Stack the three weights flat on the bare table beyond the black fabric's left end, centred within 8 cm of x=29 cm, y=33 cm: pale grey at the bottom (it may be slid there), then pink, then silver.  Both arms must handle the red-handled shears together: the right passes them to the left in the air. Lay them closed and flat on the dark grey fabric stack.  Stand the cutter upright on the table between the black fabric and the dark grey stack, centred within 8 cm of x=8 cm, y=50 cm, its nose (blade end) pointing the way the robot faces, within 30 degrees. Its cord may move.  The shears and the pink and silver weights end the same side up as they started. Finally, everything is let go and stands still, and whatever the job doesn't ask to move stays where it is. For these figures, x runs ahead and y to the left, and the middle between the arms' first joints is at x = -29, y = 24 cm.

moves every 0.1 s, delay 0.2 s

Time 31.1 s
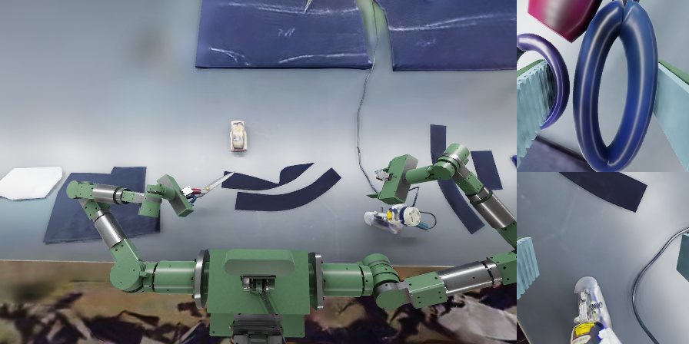C574 R605760315469594512532499595086e682710250 L420799311513599508554500416053e335757304

R536499482508470511500 L435508493499502500490
R535499482507471510500 L435508492500502501490
R535499481507471510500 L434508492499502501490
R535499482508470511500 L434508492499501500490
R535500482508470510500 L435507492500501500490
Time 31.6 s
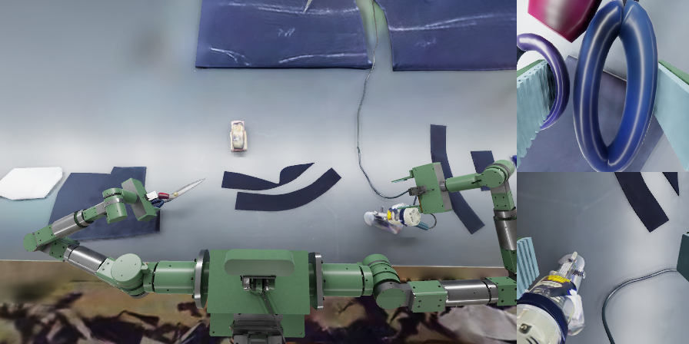C574 R624759305447585501474483595086e687727233 L386803308514599507547500412053e311753261

R535501482508470510500 L434507491499502501490
R534502482507470510500 L434507492499502501490
R532509484505477507500 L436507492499502500490
R531514486504484505500 L436507492499502500490
R524518488501492503500 L437506493500502500490
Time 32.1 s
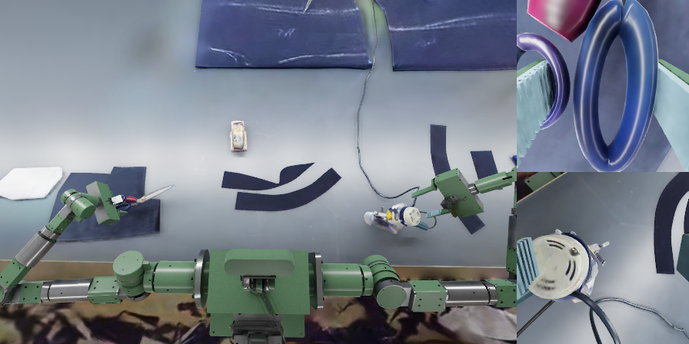C574 R642760295438576480433462564086e687729230 L351807306514599506541500409053e307735227

R518520491 L438506493500502500490
R510511496 L440507493500502500490
R503502499 L445508493500503500490
L463514496
L480519498
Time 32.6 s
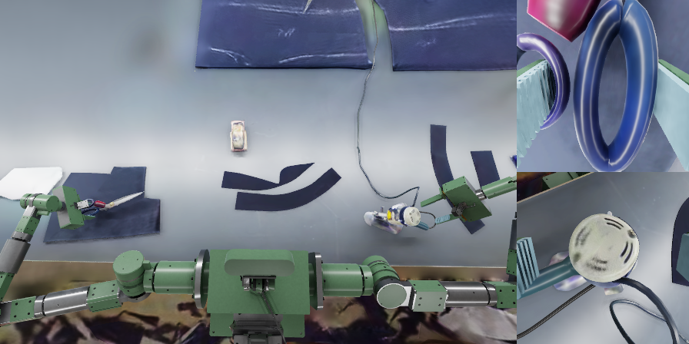C574 R650767291437574477430459559086e687731229 L321810303515599505536500407053e309726217

L492520499
L497520500
L500515500
L500509499
L500504500
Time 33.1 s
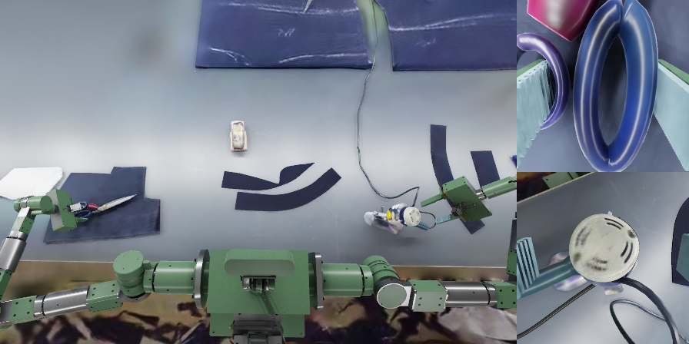C574 R650767291437574477430459559086e687731229 L312820302514599506536500407053e309726218

hold
hold
hold
R493512499500498500500 L500500500500500500514
R487523498500496500500 L500500500500500500511
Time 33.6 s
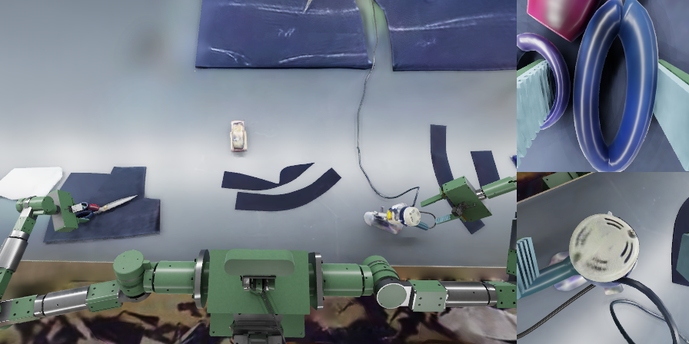C574 R650767291437574477430459559086e687731229 L312821302514599505536500407053e309726219

R487522498 L500500500500500500506
R489519499500498500500
R491518499 L499490499
R491517500 L497479498
R491516500 L497475500
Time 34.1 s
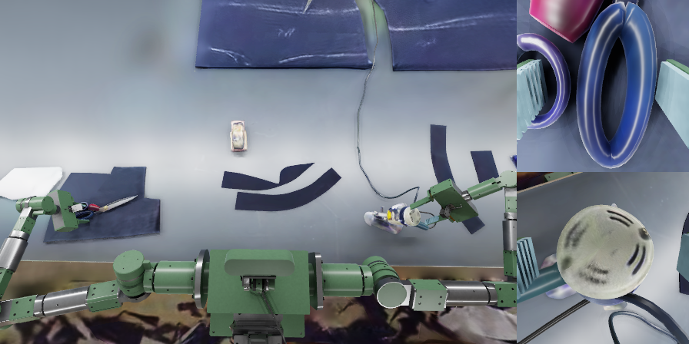C574 R645777291438574474428459556086e687731228 L313821302514599506536500407064e309726218

R492515500 L496473501
R496509500500500500460 L494463504
R499502500500500500460 L492454507
R500500500500500500460 L491450509
R500500500500500500460 L492450509
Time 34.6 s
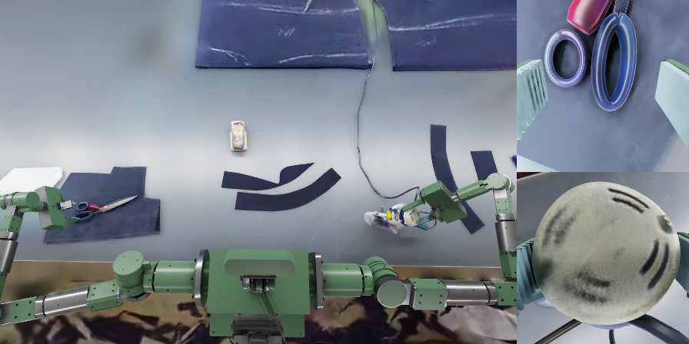C574 R641783291438574474428459556075e687730228 L309801303514599505536500407064e309728218

R500500500500500499460 L494463507
L497475505
R500489500 L499488502
R500477500 L500497501
R500475499
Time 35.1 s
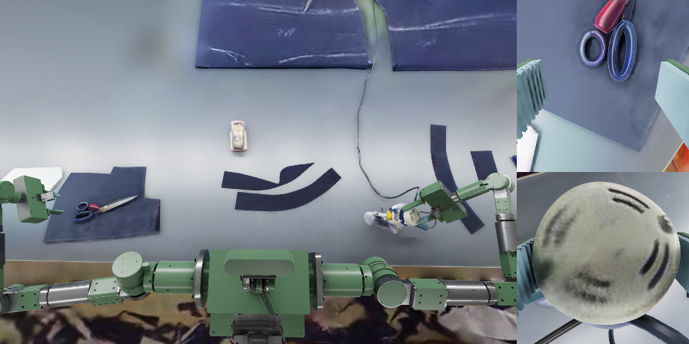C574 R642783291439575474427460556075e687730228 L307783306515599506536501407064e307735223

R498476500
R499486500
R499495500
R499498500
R499498500
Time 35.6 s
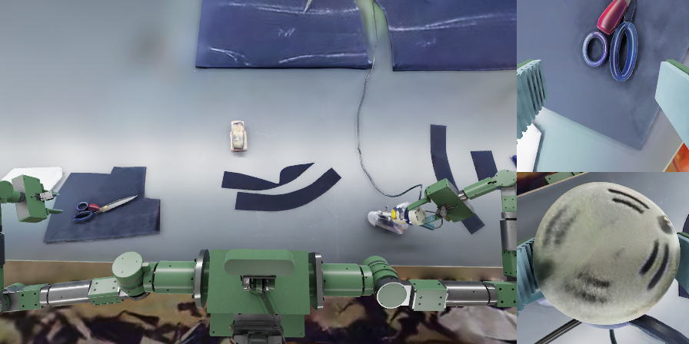C574 R642775291439575474427461556075e687730229 L307783306515599506536501407064e307735224

R499498500
R499498500
hold
hold
hold
hold
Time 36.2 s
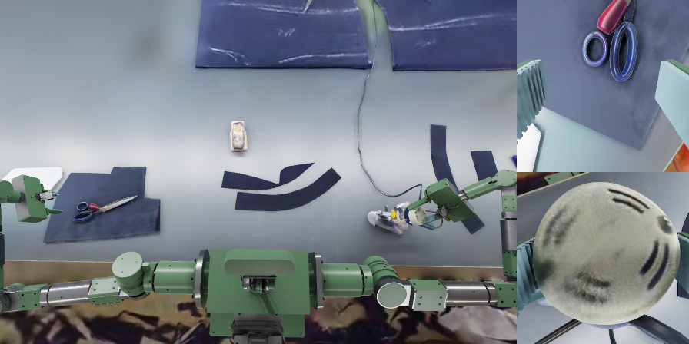C574 R641774291439575474427461556075e687730229 L307783306515599506536501407064e307735224

R485496502500503500490
R471492505500505500490
R456487509501506501490
R445485511501509500490
R440483512501509501490
R440483512501509501490
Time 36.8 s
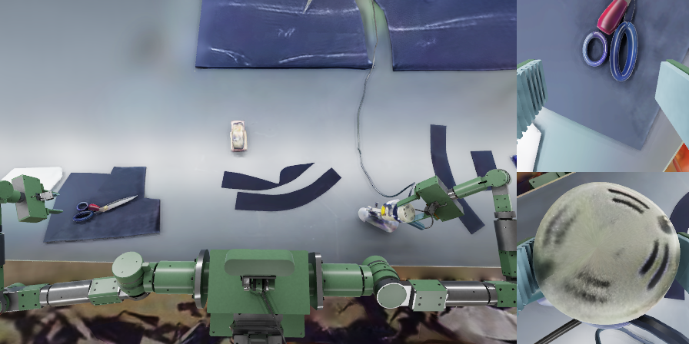C574 R623769294437575481434461564075e687729231 L307783306515599506536501407064e307735224

R440484512501509500490
R438484511501509500490
R439486511500509500490
R437487513501509500490
R437489513501510500490
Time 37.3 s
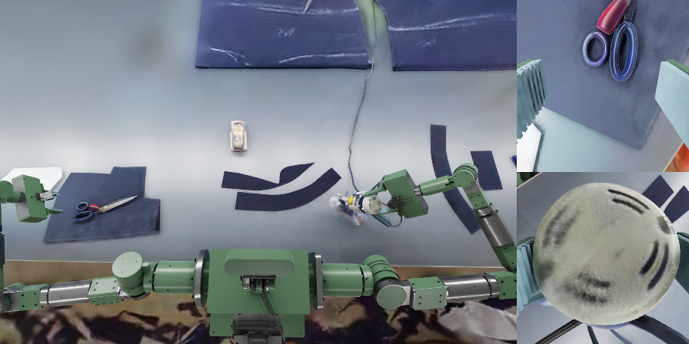C574 R591761300435575492447462575075e686720242 L307783306515599506536501407064e307735224

R438490512501510500490e484459538
R438492513501509500490e478453541
R437492513501509500490
R437495513501510500490
R437497513501509500490
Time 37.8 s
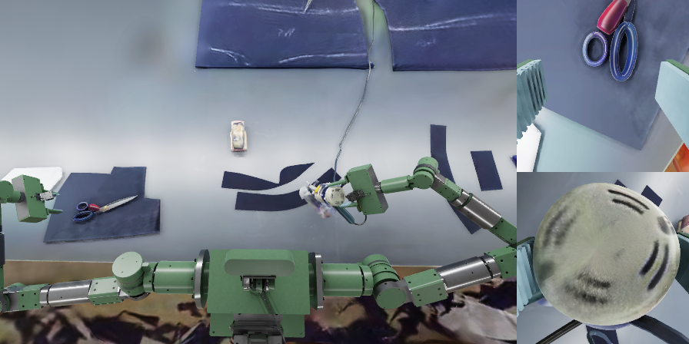C574 R561757307434575504461462584075e678703260 L307783306515599506536501407064e307735224

R436498513502509499490
R436500513502509499490
R436502512502508500490
R436503512501509500490
R436505512501509499490
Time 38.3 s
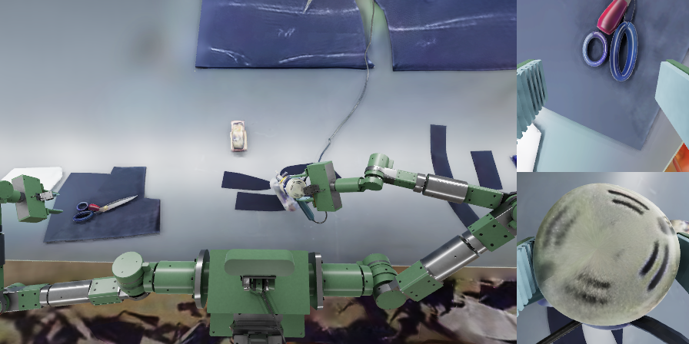C574 R524757314438576518480462590075e643671282 L307783306515599506536501407064e307735224

R436508511502508499490
R436510511502508500490
R436511511502508500490
R437512511502508499490
R437514511501509499490
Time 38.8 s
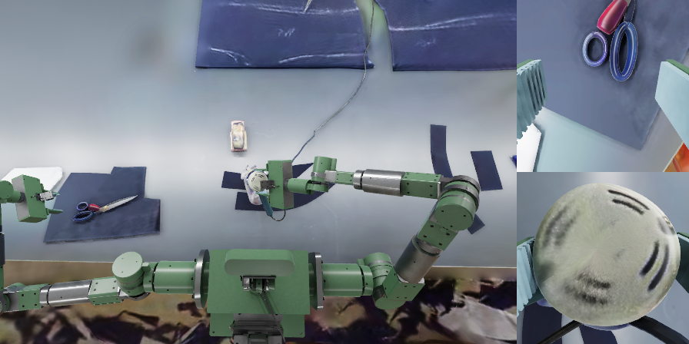C574 R491761322443576531498462592075e593651281 L307783306515599506536501407064e307735224

R438515512501509500490
R438514511502508500490
R436514511502508500490
R437515511501509500490e455533521
R447516510501508500490e483544562
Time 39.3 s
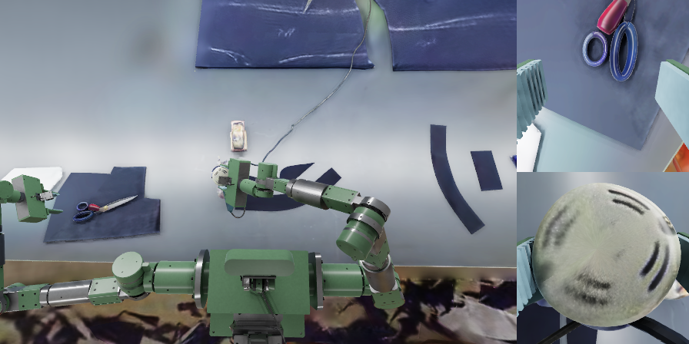C574 R457768328450576542515460591075e552657278 L307783306515599506536501407064e307735224

R451516511501507500490e494562585
R467519509500505501490e497558569
R484523503
R493521501
R496520502e501530524
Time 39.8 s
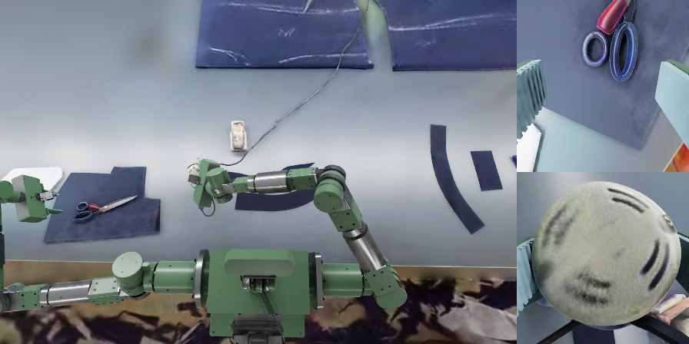C574 R438778332456577547525460588075e543678300 L307783306515599506536501407064e307735224

R498513502e502522518
R499507501
R499503501
Re501505504
R499499502e501504504
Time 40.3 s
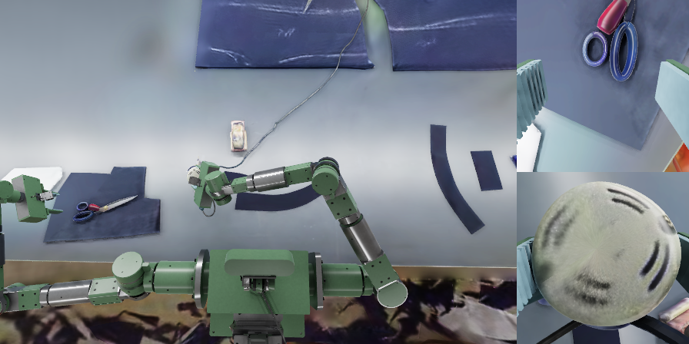C574 R437783333455576547524459588075e543688308 L307783306515599506536501407064e307735224

hold
hold
hold
R499500500501500501514
R500500500500500500512
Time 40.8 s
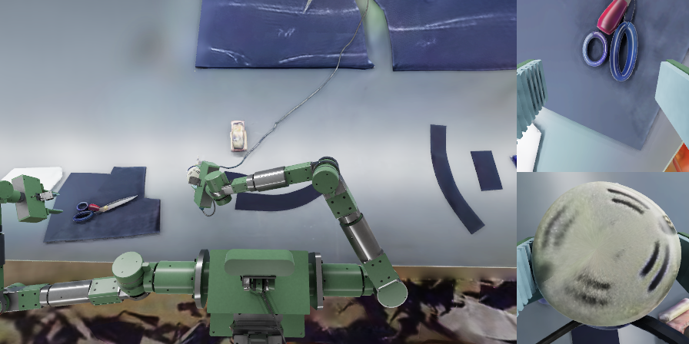C574 R437784333455576547524459588075e543689308 L307783306515599506536501407064e307735224

R500500500500500499508
hold
hold
hold
R503489495
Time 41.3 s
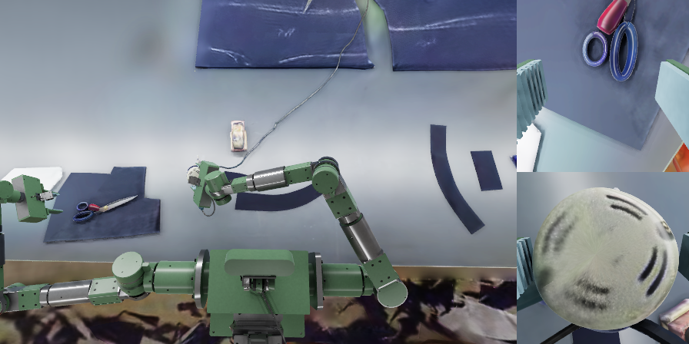C574 R436783333455575548525459588087e543688308 L307783306515599506536501407064e307735224

R506479489
R508475487
R509474487e515490502
R519470484e523486503
R527466480
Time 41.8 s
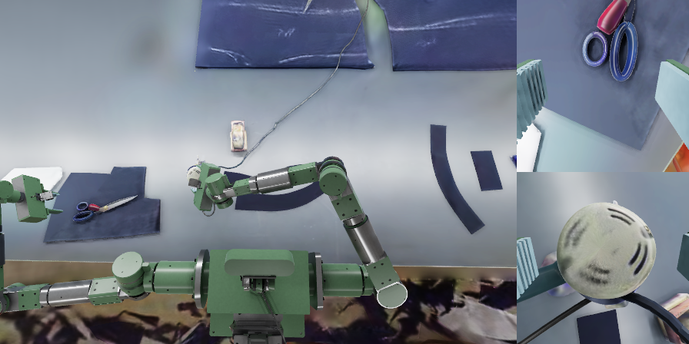C574 R439773327455575548525459588087e548682306 L307783306515599506536501407064e307735224

R531465481
R532465482
R524472487
R515482491
R508491497
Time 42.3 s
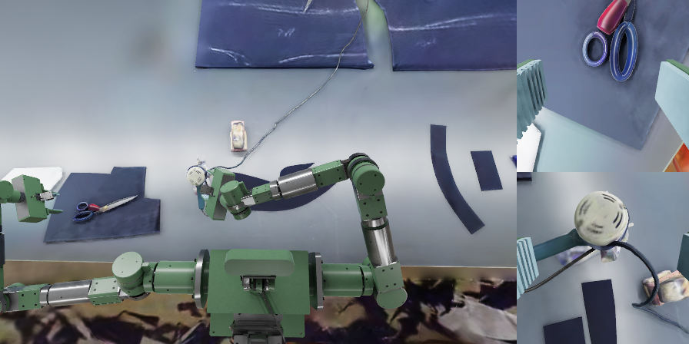C574 R454756317455575548525459588087e561672305 L307783306515599506536501407064e307735224

R502498499
hold
hold
hold
hold
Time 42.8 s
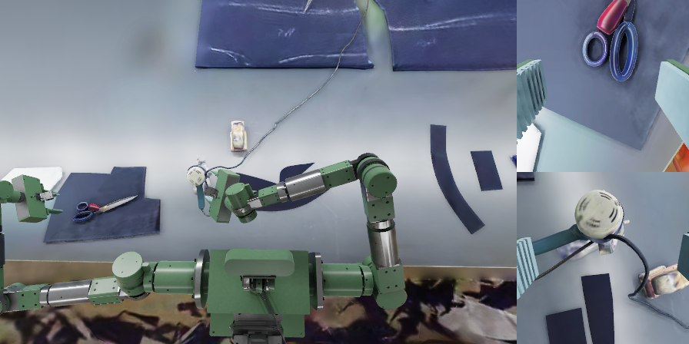C574 R456754316455575548525459588087e564669303 L307783306515599506536501407064e307735224

hold
hold
hold
hold
hold
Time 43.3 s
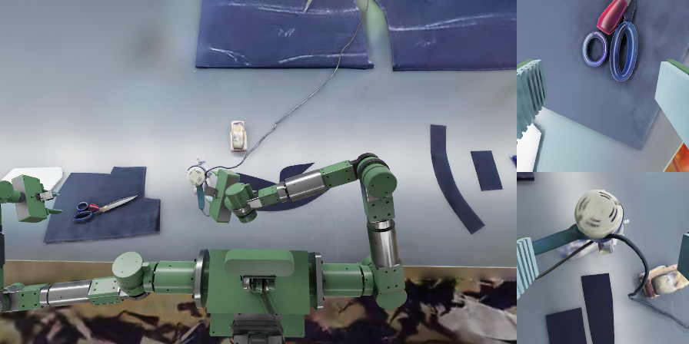C574 R456755316455575548525459588087e564669303 L307783306515599506536501407064e307735224

hold
hold
hold
hold
hold
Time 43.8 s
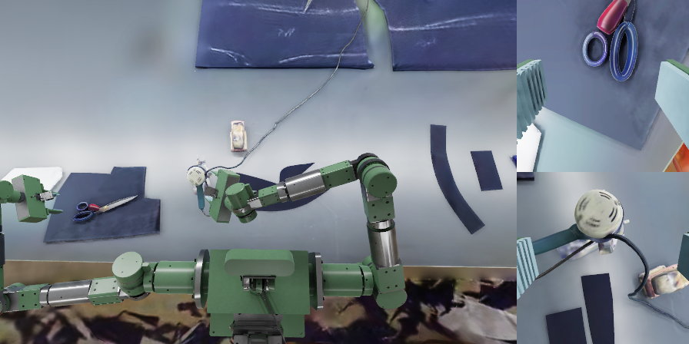C574 R456755316455575548525459588087e564669303 L307783306515599506536501407064e307735224

done
